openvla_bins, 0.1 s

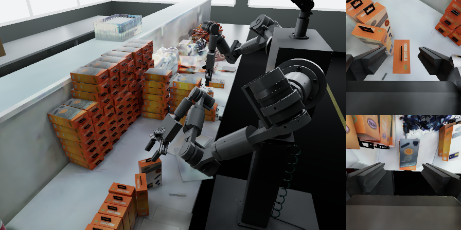R 232 -208 1650, -3 86 51, 29 -48 83, 74. L -103 182 1151, -56 80 19, -41 -48 78, 66. Camera 942, 0 -86 -51

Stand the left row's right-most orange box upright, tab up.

128 128 128 128 128 128 255 127 135 132 128 128 128 214
